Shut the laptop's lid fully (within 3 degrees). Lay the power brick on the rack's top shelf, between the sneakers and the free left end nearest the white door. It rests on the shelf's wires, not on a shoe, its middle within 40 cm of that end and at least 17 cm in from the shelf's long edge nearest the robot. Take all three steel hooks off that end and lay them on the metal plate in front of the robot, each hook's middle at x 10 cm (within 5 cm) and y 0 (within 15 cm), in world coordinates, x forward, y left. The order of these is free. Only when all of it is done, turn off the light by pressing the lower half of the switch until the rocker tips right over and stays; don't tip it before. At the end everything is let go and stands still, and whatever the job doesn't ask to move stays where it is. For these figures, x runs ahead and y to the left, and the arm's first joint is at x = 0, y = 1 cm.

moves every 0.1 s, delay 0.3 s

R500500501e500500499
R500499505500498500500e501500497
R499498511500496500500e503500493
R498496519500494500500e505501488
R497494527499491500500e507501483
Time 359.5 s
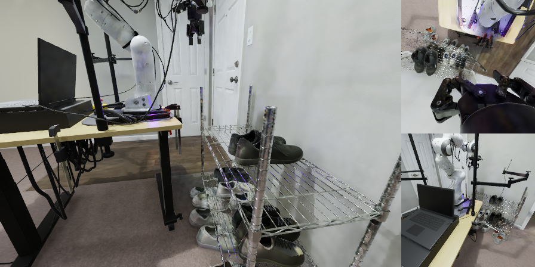C519 R492455499500599513447489584087e373391480

R495491534499489501500e509501479
R492488540499487501500e512502475
R488485545498486501500e515503471
R483482549498484501500e518503468
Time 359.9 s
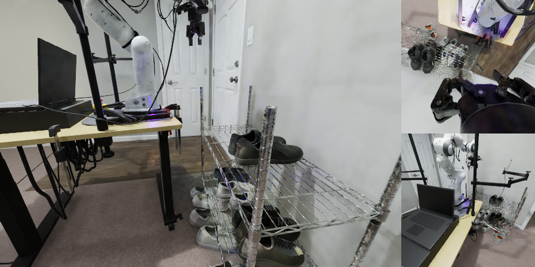C519 R491455505499599513442489581087e374391478

R478480552498482501500e521504466
R474479553497481500500e525505464
R469479554497480500500e530505464
R463478554497478500500e535505464
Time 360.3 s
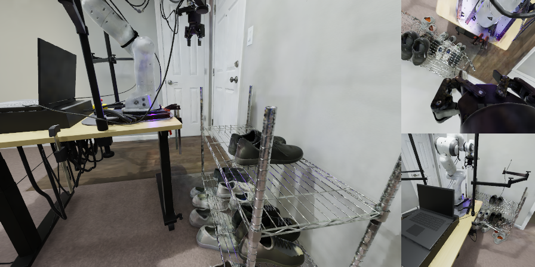C519 R488453521496599512427489568087e380391469

R458478552496477499500e540505465
R453477549496476499500e545505466
R448476546496475498500e551506469
R443475543497474498500e555506473
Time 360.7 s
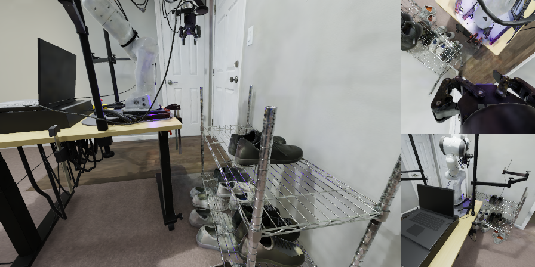C519 R477448540493599509413489549087e390392460

R439475538497473498500e559506477
R436475532497473497500e563506483
R434475526497473497500e566506488
R432475520498473497500e568506495
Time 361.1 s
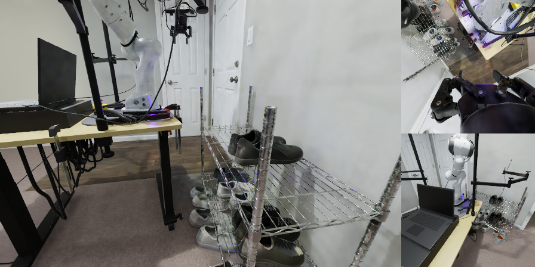C519 R460443555491599505403490522087e405393452

R431474513498472497500e569506501
R431474506498472496500e569506508
R432474500499473496500e568507515
R435475494500473496500e566507521
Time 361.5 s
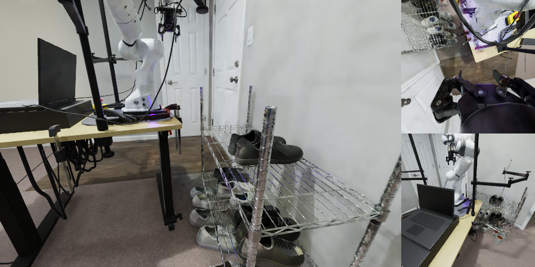C519 R438437564491600501401492492087e424394450

R438476488500473496500e564507526
R442476482500474496500e561507532
R446476478501475496500e557507537
R451477475501476497500e552507541
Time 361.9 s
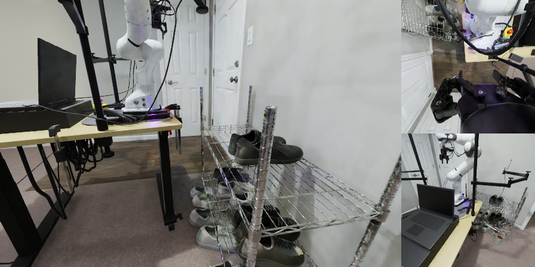C519 R415431564494600498408493463087e443396455

R456478472501476497500e547507544
R461479470502477497500e542507546
R466480470502478497500e537506548
R471480470502480497500e532506548
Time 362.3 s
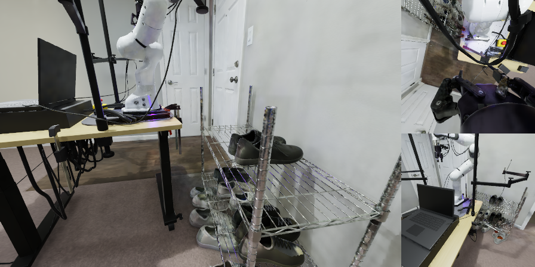C519 R397426557496600497421495438087e458397466

R476481471502482498500e527506547
R481483472502483498500e522505546
R485484474502485498500e518505543
R489485476503486498500e514505540
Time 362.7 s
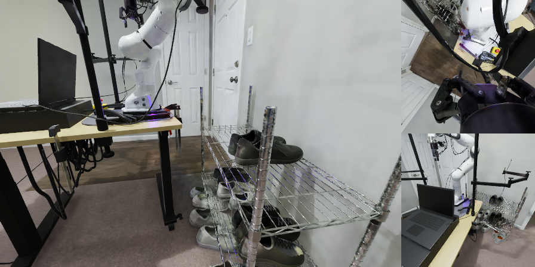C519 R385422548498600497438496422087e468399480

R492486479503488498500e511505536
R495488482503490499500e508504531
R498489485502492499500e506504526
R500491489502495499500e504503520
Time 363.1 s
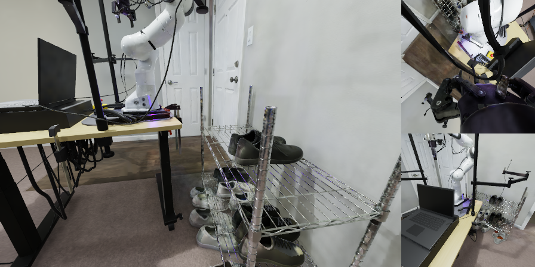C519 R379418540499600498452497412087e472400491

R503492493502497499500e503502515
R504494497e502501509
R505495500
R506495501
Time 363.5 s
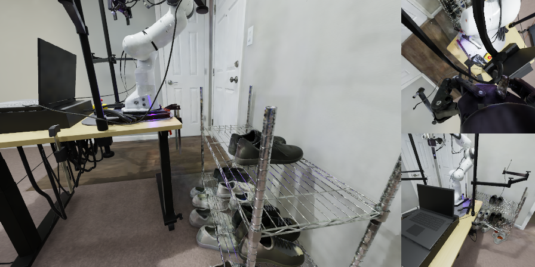C519 R377417536498600498460498408087e474401497

R506495501
R506495501
R505496500
R503497500
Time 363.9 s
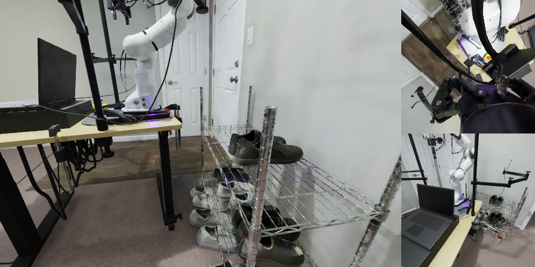C519 R377417536499600498461498408087e474401498

hold
hold
hold
hold
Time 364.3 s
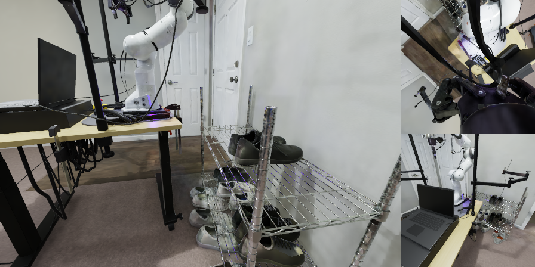C519 R379415536499600500460500408087e474401499

R495502495500497500493
R491504489500494501493
R478510474501486504475e501502485
R467516461501478507480e503504482
R454528450501471511460
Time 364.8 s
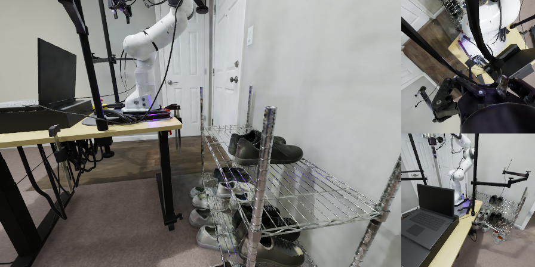C519 R378415535499600500461500408080e474401499

R447538446500467514465
R445552449499466518462e519523487
R445562451498466520471e523528489
R448572460497470522471
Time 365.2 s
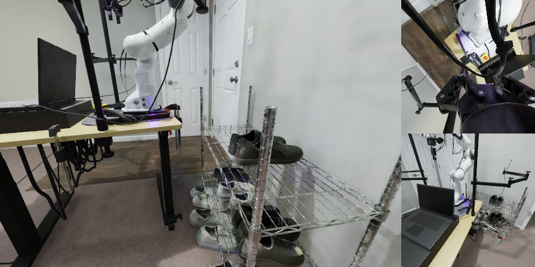C519 R369418524494600502479501402054e475402499

R451578468496473523480
R452581472495476523480e521530491
R453582472494478522489e515521493
R453581476495483519489
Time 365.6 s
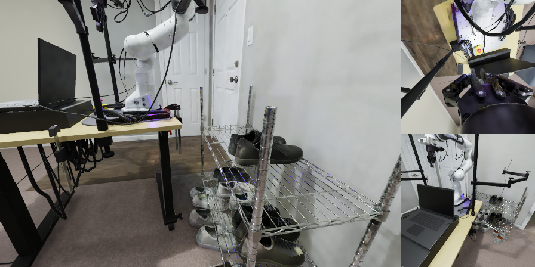C519 R350437510475597497514500401012e479407498

R452579480496487515500
R453568482497492510500e467461497
R453558483498495505500e449446496
R454537487499498502500
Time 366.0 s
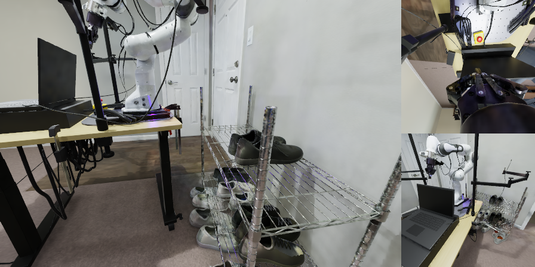C519 R336460501460591486532500405000e480407499

R453521491
R451507491
R449498489500499499500e433455484
R440496486500500497500e422456478
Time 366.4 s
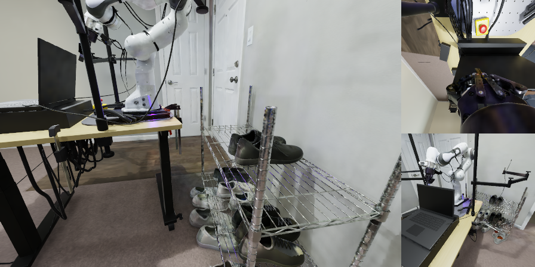C519 R325473495456589484536500407000e470397499

R430496485501500496500
R421501483501500496500
R415507481500501496500
R413516480499502496500e390474495
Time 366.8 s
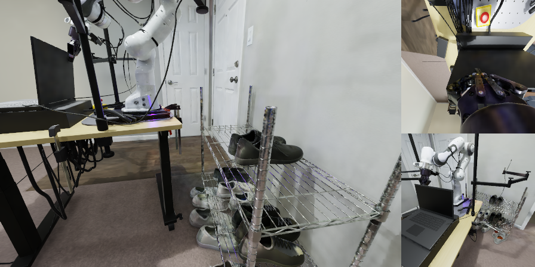C519 R313472489459590485537501407000e453386497

R413523481499503495500e390483500
R417532483500503495500
R420538485500503495500
R425546487499503496500
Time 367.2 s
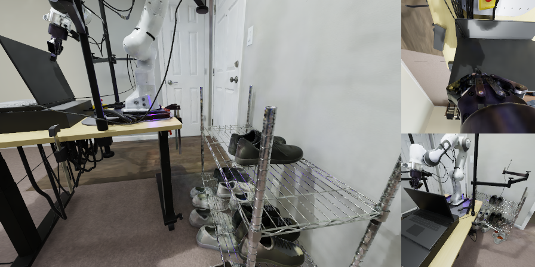C519 R293474481464592486538501408000e429378494

R429551489499503496500
R435557491499503496500
R440561494499503497500
R448560497499503497500
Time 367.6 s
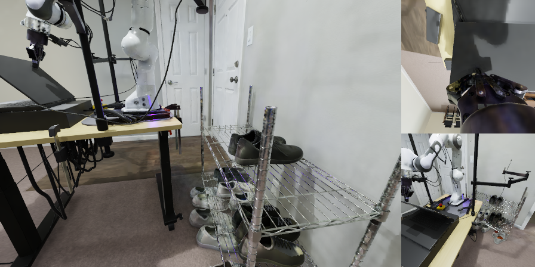C519 R276485474469595489538502408000e402378497

R456558499498503497500
R464553501499503498500
R469549504500503499500
R476539507
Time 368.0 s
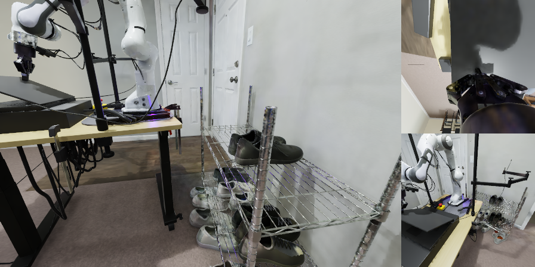C519 R263502469474596490538501408000e381384501

R481531508500503500500
R486523511e480515510
R488519512e484513511
R490516513
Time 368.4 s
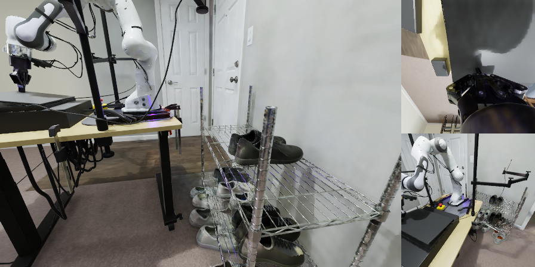C519 R258514467476597490538499408000e369391503

R491516512499502501500
R492512511
R493508511
R493505511
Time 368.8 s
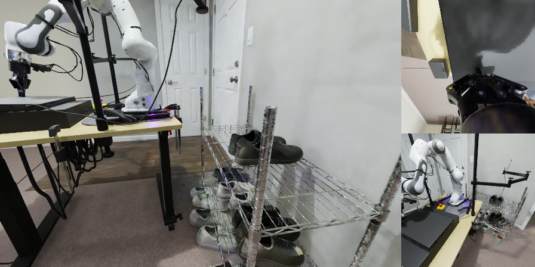C519 R256519467477597491538500407000e365394504

R494504512
R495497512499502501514
R495491513499502501507
R495477516499502501538
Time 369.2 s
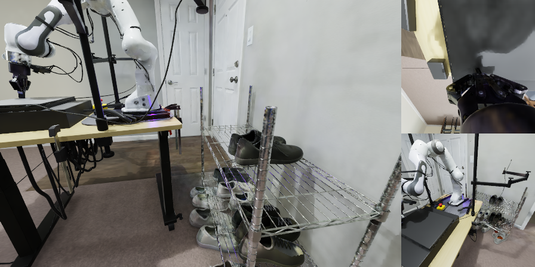C519 R256520467477597491538500408000e364395504

R497464518500502500530
R500460520500501499540
R504461521500500499540
R506469519500500499540
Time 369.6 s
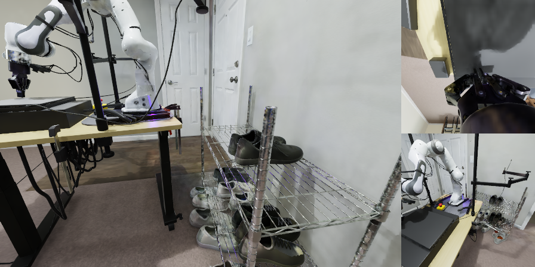C519 R254517468475596490537500407015e364394505

R508477517500499498540
R508483514500499498540
R508486513499499498533
R507490511499499498524
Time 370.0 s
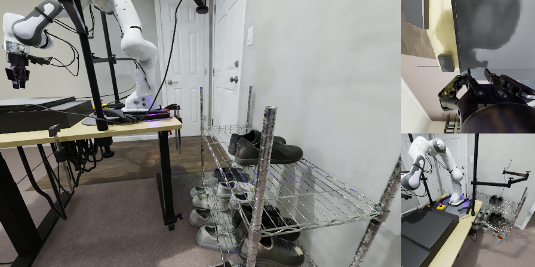C519 R252506472474596491535501406054e369391506

R507493510499499498516
R507495509499499498507
R506496508
R506497508
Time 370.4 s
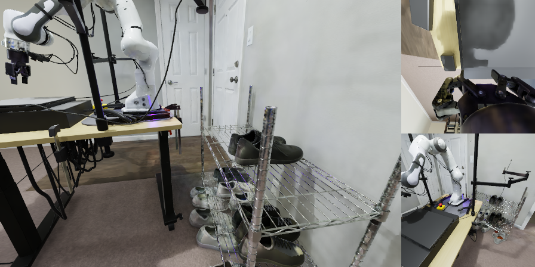C519 R252504473475596492535501406087e371390506

R505497507
R504498505
R504499502
R503500500
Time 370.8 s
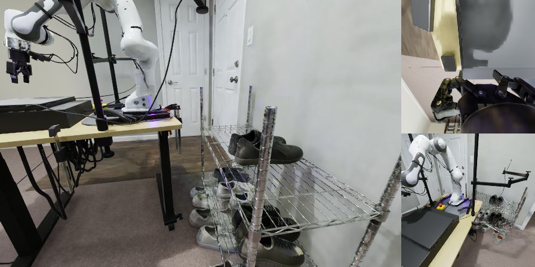C519 R253503475476597491535500406087e371389506

R503501499
R502501500
hold
hold
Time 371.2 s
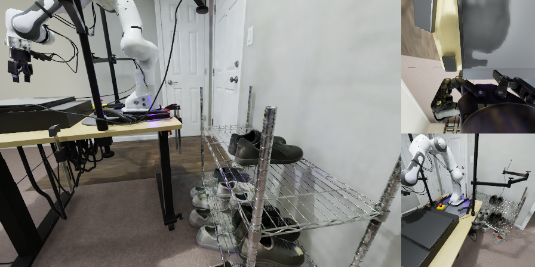C519 R254502475477597490536499407087e372389506

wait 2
R500502505e500500500
R504508519501503498500e500500499
R510516540503507495500e500500498
R518523563504510492500e501499497
R526525579505513489500e502499496
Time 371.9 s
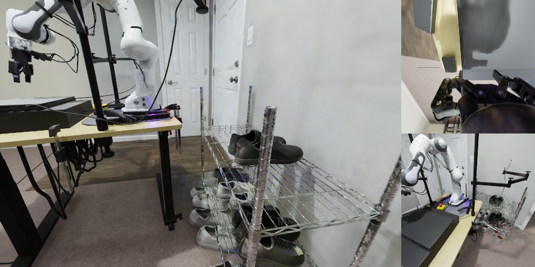C519 R254503476477597490536499407087e372389506

R533523587505515488500e503497495
R538517589504517488500e505496494
R542511585503518489500e507495494
R542505577501517490500e508495494
